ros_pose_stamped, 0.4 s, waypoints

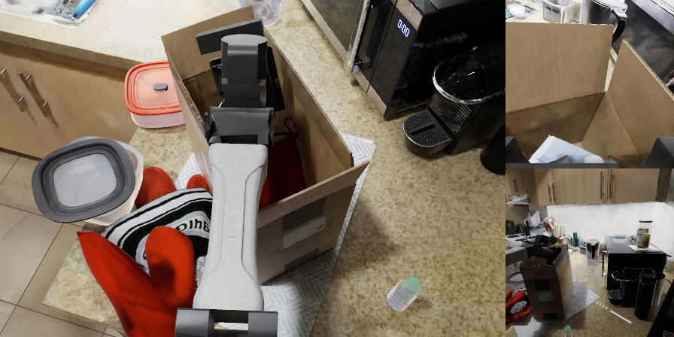R 617 132 220, 86 19 -48, 33 -91 24, 45. Camera 120 1 798, 52 14 -84, 27 -96 0
pose: {position: {x: 0.6173, y: 0.1322, z: 0.2196}, orientation: {x: 0.834, y: 0.208, z: 0.511, w: 0.014}}
gripper: {position: 0.0447}

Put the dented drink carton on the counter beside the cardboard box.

pose: {position: {x: 0.6154, y: 0.1331, z: 0.2240}, orientation: {x: 0.832, y: 0.211, z: 0.513, w: 0.011}}
gripper: {position: 0.0453}
